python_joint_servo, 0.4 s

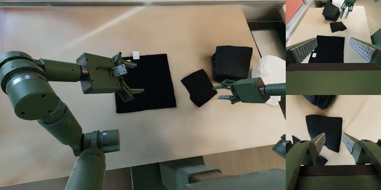R joints 126 -95 45 106 18 -115 -64, 406 -184 81, 30 17 -94, -82 -47 -34, 48. L joints -125 -92 88 -125 -58 128 34, 431 237 273, 19 -71 -68, -98 -16 -10, 85. Camera 214 308 774, 29 -15 -95, -13 -99 12
right.servo_j([2.203, -1.665, 0.777, 1.850, 0.314, -1.999, -1.120])
right.gripper.move(0.048)
left.servo_j([-2.186, -1.613, 1.542, -2.178, -1.006, 2.228, 0.590])
left.gripper.move(0.085)

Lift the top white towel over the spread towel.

right.servo_j([2.227, -1.642, 0.843, 1.856, 0.290, -2.054, -1.087])
right.gripper.move(0.050)
left.servo_j([-2.185, -1.612, 1.541, -2.179, -1.007, 2.228, 0.593])
